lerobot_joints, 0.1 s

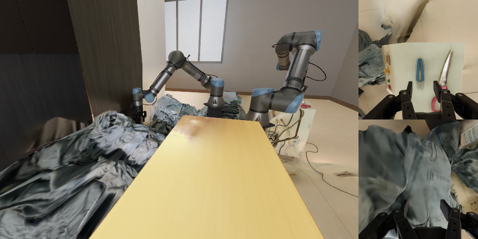R joints -101 -146 -85 -40 91 57, 662 -490 391, 0 0 -100, -93 -38 0, 72. L joints 116 -127 -78 -62 89 -16, -715 35 634, -8 0 -100, -67 74 5, 48. Camera 874 908 975, -37 -85 -38, -91 40 0
{"right_j1.pos": -101.2, "right_j2.pos": -145.8, "right_j3.pos": -84.9, "right_j4.pos": -39.8, "right_j5.pos": 91.5, "right_j6.pos": 56.6, "right_grip.pos": 82, "left_j1.pos": 116.0, "left_j2.pos": -127.0, "left_j3.pos": -77.9, "left_j4.pos": -62.1, "left_j5.pos": 88.6, "left_j6.pos": -15.9, "left_grip.pos": 55}

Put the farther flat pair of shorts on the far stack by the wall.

{"right_j1.pos": -102.5, "right_j2.pos": -150.0, "right_j3.pos": -81.7, "right_j4.pos": -38.6, "right_j5.pos": 91.4, "right_j6.pos": 55.3, "right_grip.pos": 82, "left_j1.pos": 116.0, "left_j2.pos": -127.0, "left_j3.pos": -77.9, "left_j4.pos": -62.1, "left_j5.pos": 88.6, "left_j6.pos": -15.9, "left_grip.pos": 55}
